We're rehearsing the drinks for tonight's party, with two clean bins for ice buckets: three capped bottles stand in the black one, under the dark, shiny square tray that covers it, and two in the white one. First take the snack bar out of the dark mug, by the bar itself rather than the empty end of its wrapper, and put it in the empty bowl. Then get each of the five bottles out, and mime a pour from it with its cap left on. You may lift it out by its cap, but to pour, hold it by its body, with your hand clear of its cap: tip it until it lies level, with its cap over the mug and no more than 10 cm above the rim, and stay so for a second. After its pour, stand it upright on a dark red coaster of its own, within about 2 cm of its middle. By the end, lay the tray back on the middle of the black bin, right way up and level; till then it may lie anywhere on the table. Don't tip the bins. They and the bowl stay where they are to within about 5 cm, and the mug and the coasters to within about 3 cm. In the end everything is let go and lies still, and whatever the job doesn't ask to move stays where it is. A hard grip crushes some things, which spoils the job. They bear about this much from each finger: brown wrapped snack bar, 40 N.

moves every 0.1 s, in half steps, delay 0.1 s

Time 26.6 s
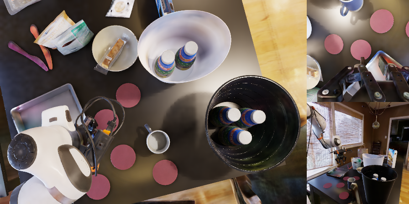C585 R470736245523597506456516412029e492612146

R665438507492454514533
R663438508493454515530
R663440508492454514521
R665440507493456512511
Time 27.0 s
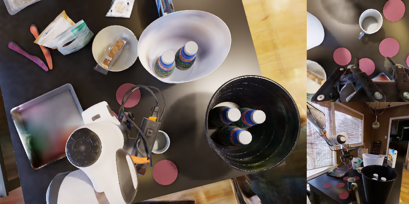C585 R497727247518598505476510404060e497610137

R663438508493456512500
R661436514493456512500
R662432520492454514500
R663434525492454514500
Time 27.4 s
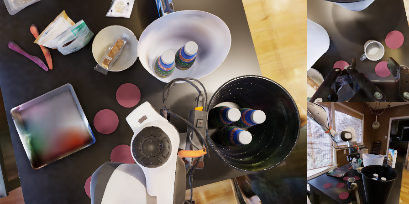C585 R524718247514599504496504400062e501609134

R665434530493454512500
R667440534493454512500
R669444538493454512500
R663458541493454515500
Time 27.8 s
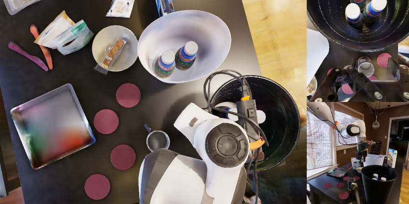C585 R550707247509600502518500402062e505610137

R659468543495454513500
R632494542495458513500
R608516541496460512500
R569536539499468512500
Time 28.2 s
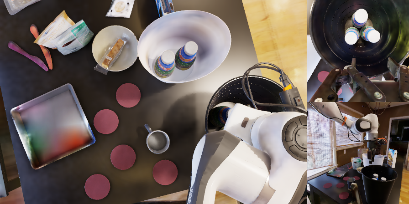C585 R571703248505600500538498407062e510613145

R539546535500476510500
R521534529501484508500
R512518527502490507500
R512504524505494506500
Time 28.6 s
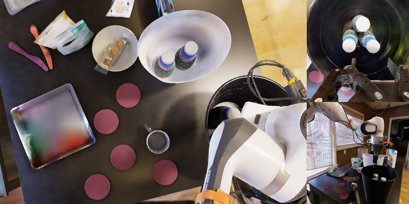C585 R575709250503600497546496411062e513615151

R510498523506496505500
R510498520506496505500
R508500519505496506500
R509502515504498505500
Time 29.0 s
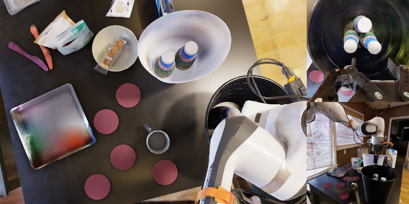C585 R575709251502600499547498412062e513616152

R509504512
R505504506
hold
hold
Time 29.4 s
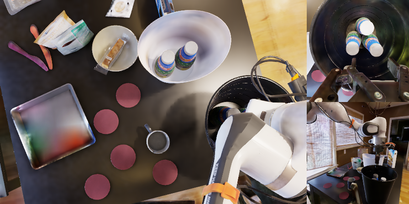C585 R576709253500600500547499412062e514617154

R496496499
R495496496
R495498496
R495498496
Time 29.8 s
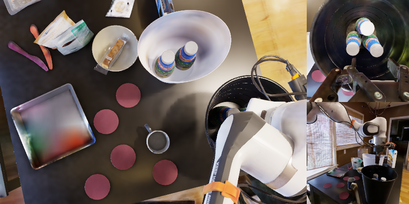C585 R576709253500600499547499412062e514617154

R497498498
R497498498
R497498498
R497498498
R499514489
R502530481
R505570464
R511604447
R514622450
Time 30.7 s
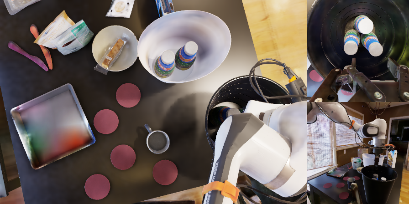C585 R576716250499600498547498412062e514617154

R512626456505498496500
R508608473505498496500
R504590488505498496500
R504562498507498498500
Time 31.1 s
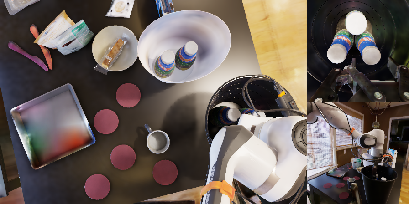C585 R577730244499600497547498412062e515617155

R505542504507498498500
R506524505507498498500
R508514503505498496500
R508510503
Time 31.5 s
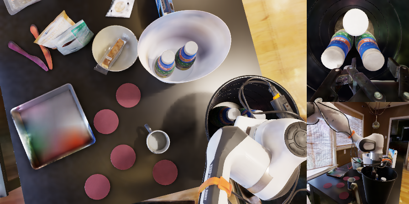C585 R577736244499600498547498412062e516618156

R508510503
R508510503
R508510503
R506510502504500498460
R503508500501500498460
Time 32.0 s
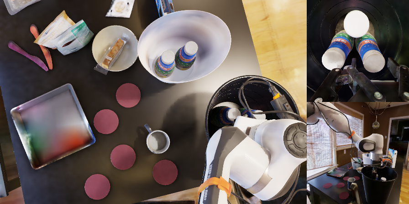C585 R577736244500600499547499412059e516618156

R503504500501500498460
R500502500500500500460
R500502500500500500460
R500502500500500500460
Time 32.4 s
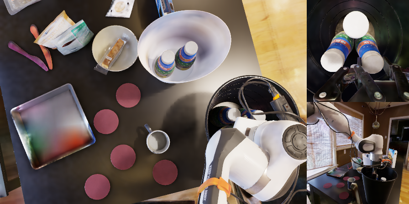C585 R578737244501600500547499412042e516618156

R500502500500500500460
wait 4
R500494500
R500486500
R500454500
R500424500
R500374500
R499334494
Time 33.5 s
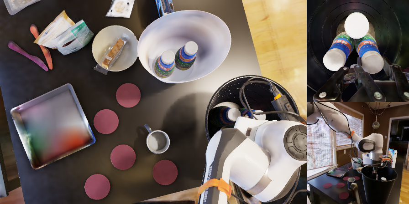C585 R578732245501600501547501412042e515617154

R499302492
R499288489
R501286486494500498490
R502290484492500497490
